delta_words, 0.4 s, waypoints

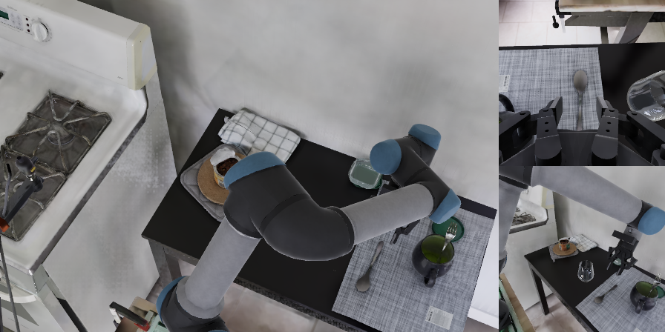R 346 1462 743, -25 84 -48, -89 0 45, 42. Camera 1615, 0 84 55, 100 0 0

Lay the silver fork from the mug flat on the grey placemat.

R right 66 down 11 away 12 tipaway 22 cw 6 tipright 12 close 1
